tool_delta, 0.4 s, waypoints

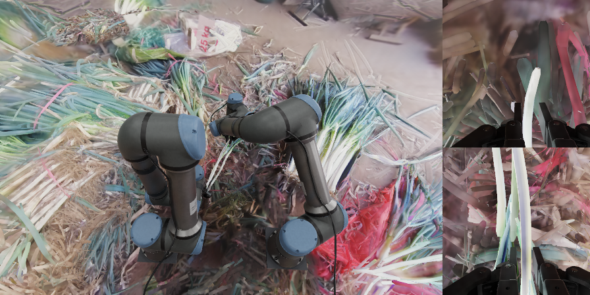R 31 1136 798, -10 98 -17, -87 0 50, 18. L -120 1142 459, 0 100 7, -91 -3 41, 20. Camera 1244, -1 83 55, 100 1 0

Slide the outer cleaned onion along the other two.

R499500505500500500499 L502499503499500517499
